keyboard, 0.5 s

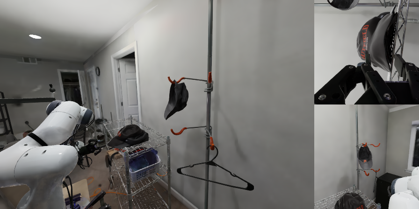R -455 434 842, 94 -27 18, 27 96 3, 44. Camera 444, -1 15 99, 100 4 0

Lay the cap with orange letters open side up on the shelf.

> d21 r7 w5 x1
